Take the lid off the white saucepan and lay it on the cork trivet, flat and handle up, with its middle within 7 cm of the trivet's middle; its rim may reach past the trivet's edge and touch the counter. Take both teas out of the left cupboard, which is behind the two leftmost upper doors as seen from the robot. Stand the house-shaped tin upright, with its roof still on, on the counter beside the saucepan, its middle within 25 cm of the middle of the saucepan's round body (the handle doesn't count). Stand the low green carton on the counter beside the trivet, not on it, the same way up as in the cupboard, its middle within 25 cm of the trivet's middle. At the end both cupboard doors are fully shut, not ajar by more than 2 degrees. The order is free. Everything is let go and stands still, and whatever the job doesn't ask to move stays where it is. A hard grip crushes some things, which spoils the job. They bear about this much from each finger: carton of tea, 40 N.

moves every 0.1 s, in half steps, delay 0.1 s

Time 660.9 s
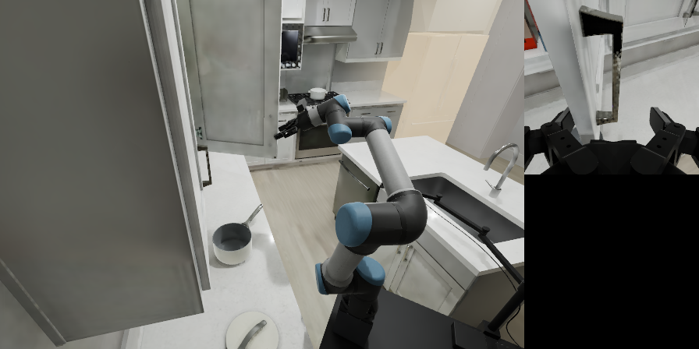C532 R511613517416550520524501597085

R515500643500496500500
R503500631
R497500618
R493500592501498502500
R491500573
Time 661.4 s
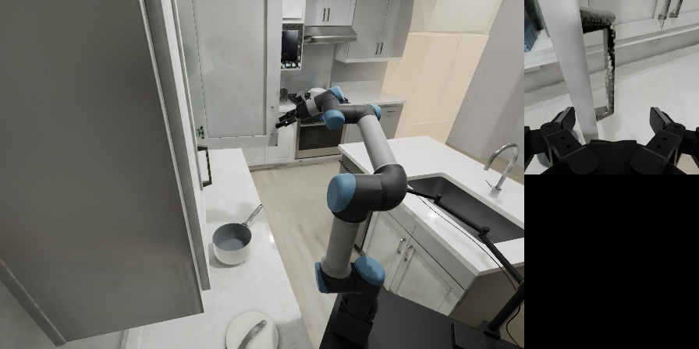C532 R512613546416550519522500598085

R494498539
R497498517
hold
hold
hold
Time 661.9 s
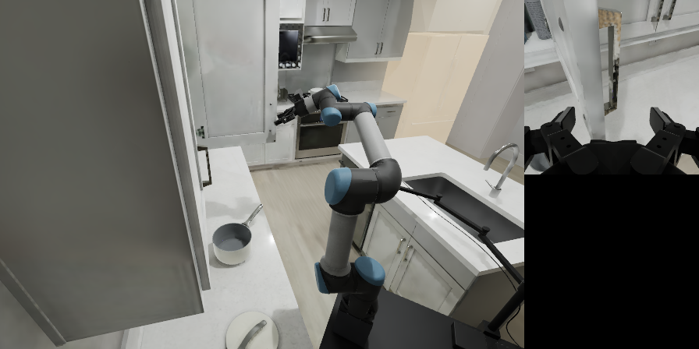C532 R511612550415550518521500598085

hold
R524500495
R549500489
R560498467499496498500
R553496447500494497500
R518490405500486497500
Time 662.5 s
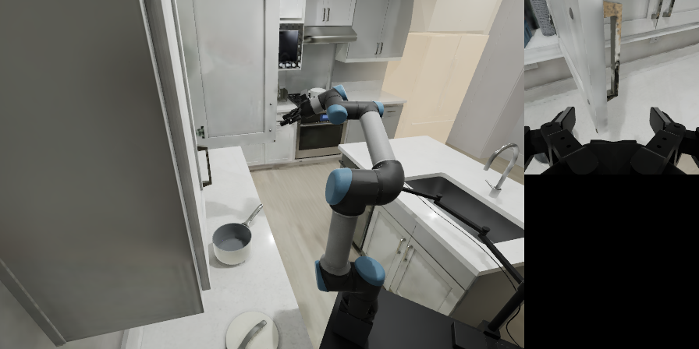C532 R519613547415550517520501598085

R488484378500482497500
R454480358500474497500
R441482357500470497500
R425484362502464499500
R417484368502462499500
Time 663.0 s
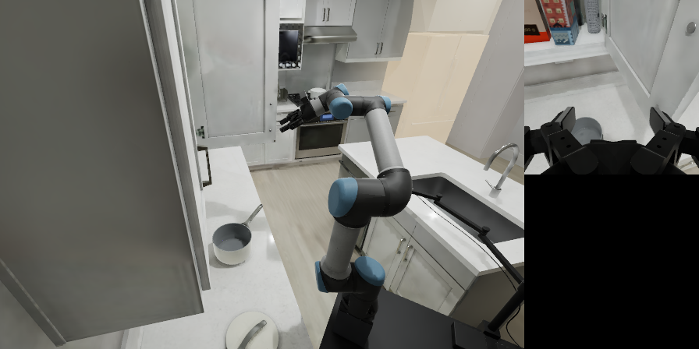C532 R512609519415552501502501600085

R409482371501460502500
R407482372500458500500
R407482372501458502500
R410484373501458502500
R412484371500458503500
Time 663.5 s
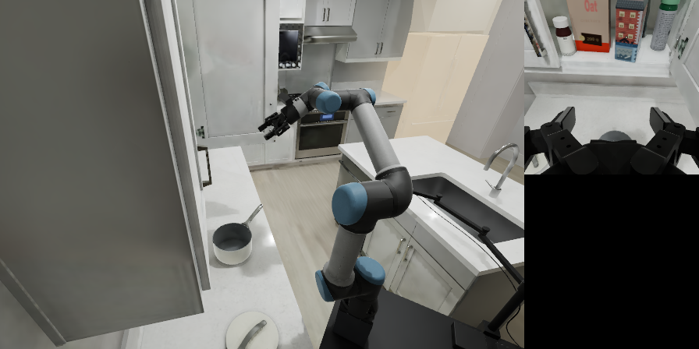C532 R490605487419552472467500594085

R411486374498456501500
R410486373497456502500
R410488373498456504500
R413486373498458504500
R414488375498458504500
